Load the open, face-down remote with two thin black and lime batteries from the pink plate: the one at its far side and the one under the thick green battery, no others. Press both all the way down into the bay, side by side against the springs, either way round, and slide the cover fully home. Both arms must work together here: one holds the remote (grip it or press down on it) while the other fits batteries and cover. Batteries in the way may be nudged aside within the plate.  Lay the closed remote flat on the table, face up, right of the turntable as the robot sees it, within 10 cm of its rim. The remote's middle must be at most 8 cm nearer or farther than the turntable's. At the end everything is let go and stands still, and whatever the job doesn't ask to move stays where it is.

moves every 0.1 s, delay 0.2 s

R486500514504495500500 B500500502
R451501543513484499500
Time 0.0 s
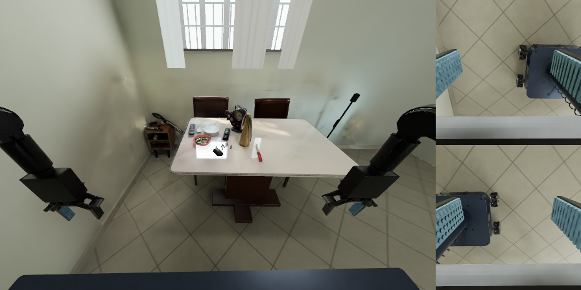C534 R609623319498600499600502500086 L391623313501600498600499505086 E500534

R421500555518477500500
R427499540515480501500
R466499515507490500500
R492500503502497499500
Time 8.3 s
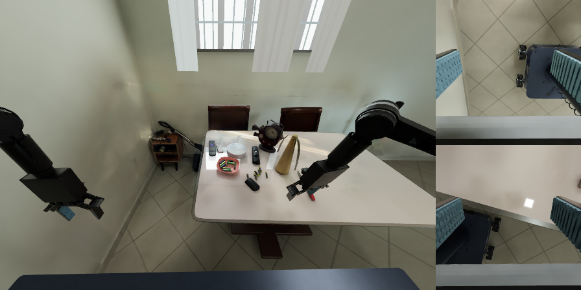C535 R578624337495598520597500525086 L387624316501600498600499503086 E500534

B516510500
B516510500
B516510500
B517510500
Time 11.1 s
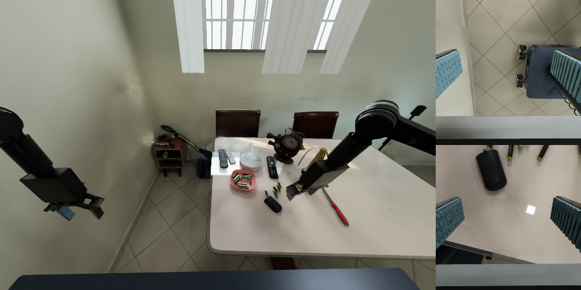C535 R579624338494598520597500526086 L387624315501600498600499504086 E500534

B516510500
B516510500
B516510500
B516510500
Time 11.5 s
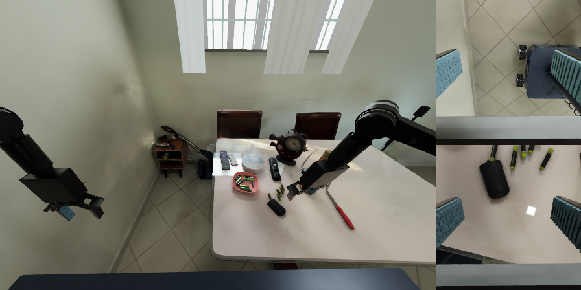C534 R580623339494598520596500527086 L389623314501600498600499506086 E500534

B517510500
B517510500
B517510500
B516510500
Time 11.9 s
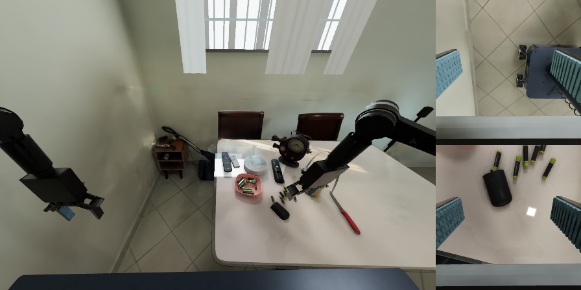C534 R580622338495598520597500526086 L389622315501600498600499504086 E500534

B516510500
B516510500
B516510500
B516510500
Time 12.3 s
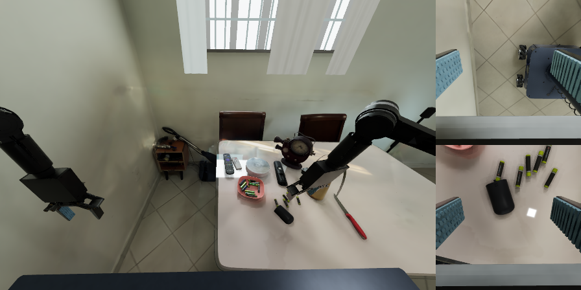C534 R577623339494598520596500527086 L386623315501600498600499505086 E500534

B516510500
B516510500
B517510500
B512507500
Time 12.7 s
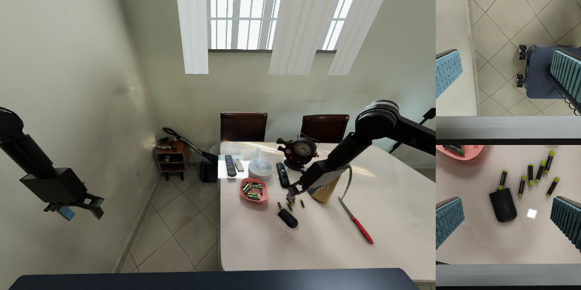C535 R579623335495598520597500525086 L387623314501600498600499503086 E500534

B508504500
hold
hold
hold
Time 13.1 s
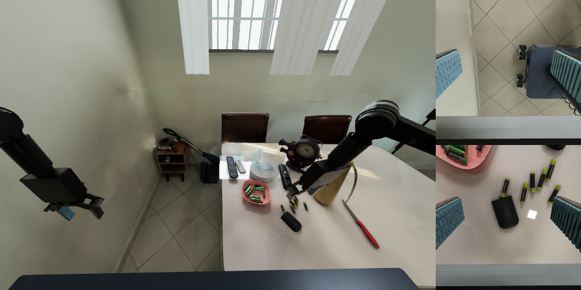C534 R583625339494598520596500526086 L392625315501600498600499505086 E500534

hold
R503504512501504501500
R513514542506514501500
R526527571511522501500
R535535581512524500500
R536534570511522500500
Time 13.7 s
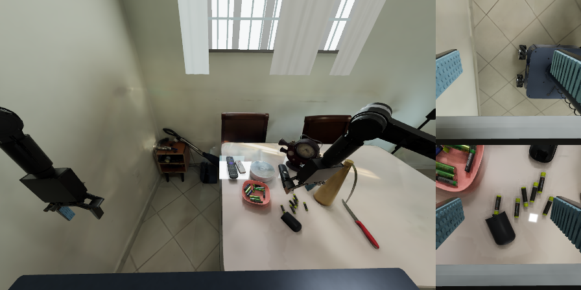C534 R587630351497596527599500512086 L392625315501600498600499505086 E500534

R523524543508513500500
R509511515503504499500
R502502502
hold
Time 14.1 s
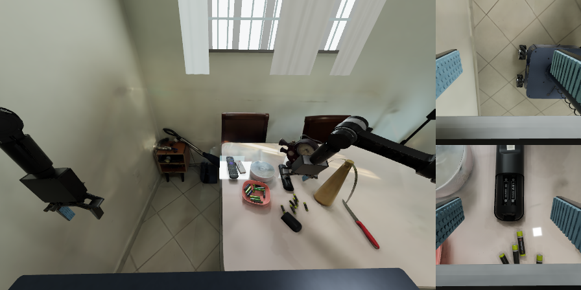C534 R598641376505591540599501486086 L392625315501600498600499505086 E500534

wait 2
R502516509500501500500
R506546523500502500500
R507553522500502500500
R502528508
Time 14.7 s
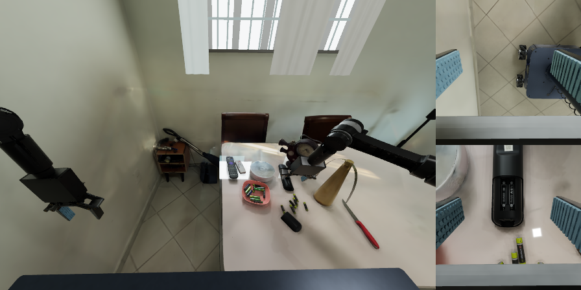C534 R600647379506591540599500485086 L392625315501600498600499505086 E500534

R500506500
hold
hold
hold
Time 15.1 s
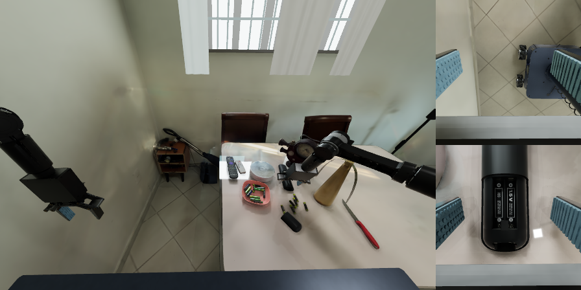C534 R600658383507592540599500483086 L392625315501600498600499505086 E500534

R500500500500500500460
R500500500500500500460
R500500500500500500463
R500500500500500500483
R500500500500500500489
R500500500500500500490
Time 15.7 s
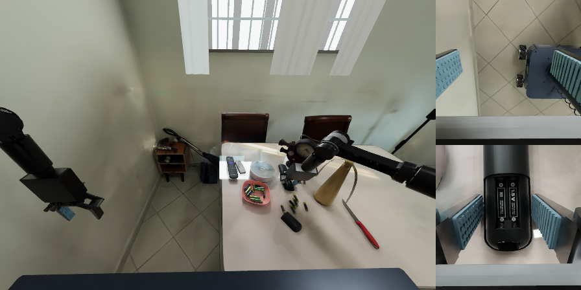C534 R600658383507591540599500484051 L392625315501600498600499505086 E500534

R500500500500500500490
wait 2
R501490500
R502480499
R502466492
R501456485
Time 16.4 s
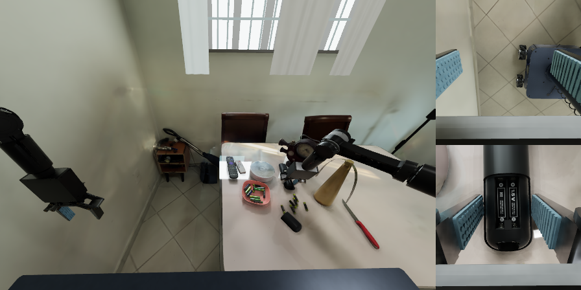C534 R601655383507591540599500483051 L392625315501600498600499505086 E500534

R500453484
R501453484
R501473491
R500492499
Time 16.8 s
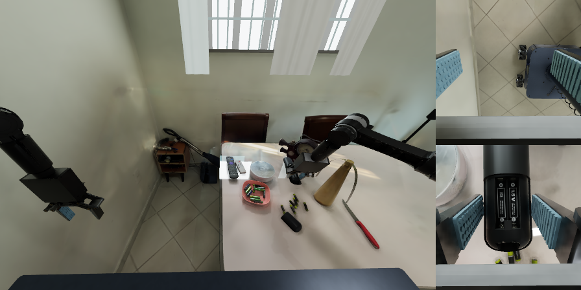C534 R601637377507591540599500483051 L392625315501600498600499505086 E500534

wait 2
R499501499
R496502497499496500490
R491504494498492499490
R486506491497489499490
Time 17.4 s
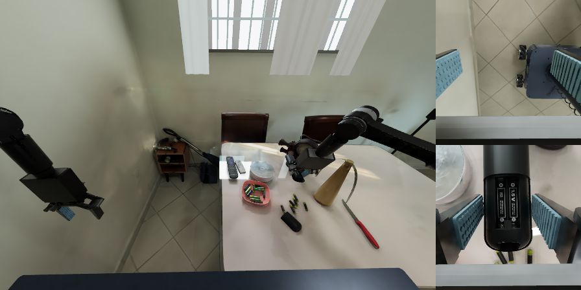C534 R601632375506591540599500484051 L392625315501600498600499505086 E500534

R482508488496486499490
R479509485496483499490
R476509482496480499490
R474509479496478500490
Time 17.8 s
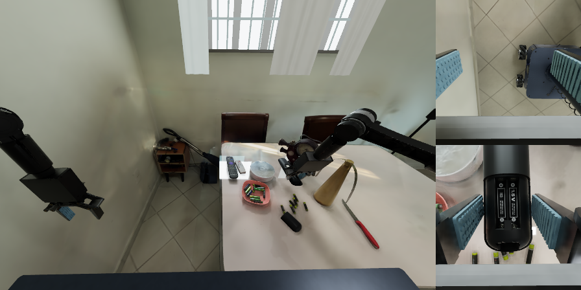C534 R595635371501593536600498504051 L392625315501600498600499505086 E500534

R472509477497477500490
R471509476497476500490
R470509474497474500490
R469507473498474501490
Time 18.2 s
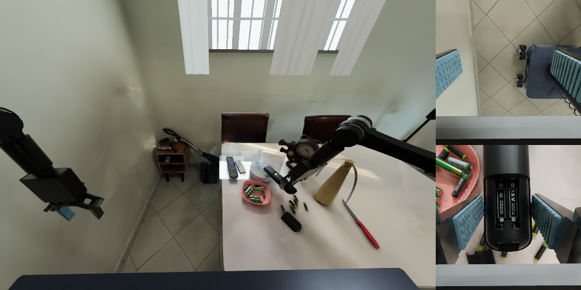C534 R583639362490595530592497539051 L392625315501600498600499505086 E500534

R469506472498474502490
R471505471499474502490
R472504471500475503490
R473502472500476503490
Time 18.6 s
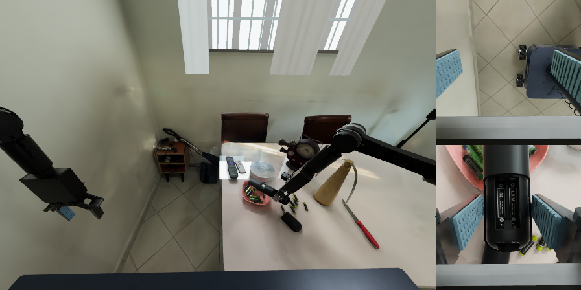C534 R570642350479596520569500573051 L392625315501600498600499505086 E500534

R474501474500477503490
R476500475501479504490
R479500477502481504490
R482499479501483504490
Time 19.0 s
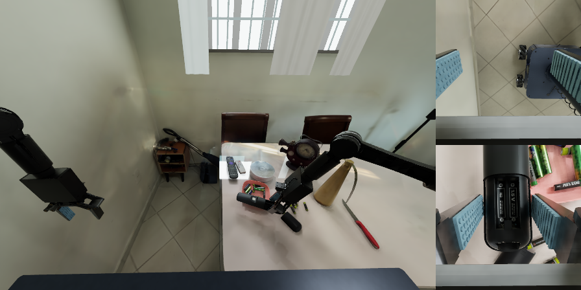C534 R559643338468594511537502593051 L392625315501600498600499505086 E500534

R485499482501486503490
R488499486501489503490
R491499490501492502490
R495499494501496501490
